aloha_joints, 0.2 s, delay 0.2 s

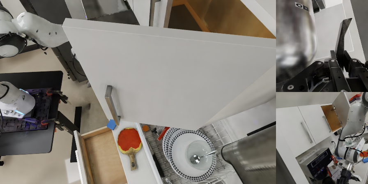R joints 11 30 13 -124 89 122 -138, 440 416 144, -14 92 -36, -97 -5 23, 17. Camera 706 -511 1120, 4 45 -89, 100 -8 0
[0.190, 0.519, 0.231, -2.169, 1.559, 2.122, -2.407, 0.20]

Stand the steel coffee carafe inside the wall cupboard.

[0.190, 0.519, 0.235, -2.167, 1.568, 2.128, -2.419, 0.00]
